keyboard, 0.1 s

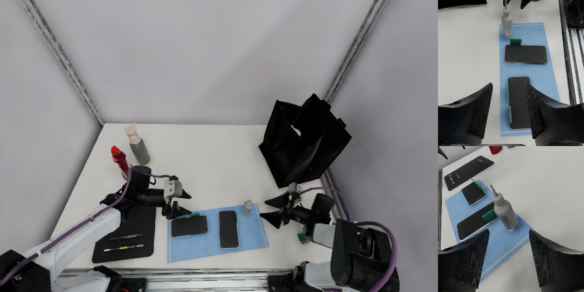R 194 759 301, -90 8 43, 43 28 86, 64. L -91 691 286, 94 34 10, 11 0 -99, 49. Camera 842, 2 79 62, 100 -2 0

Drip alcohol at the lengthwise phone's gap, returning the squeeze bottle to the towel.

R> a4 f7 w1 i1 q1
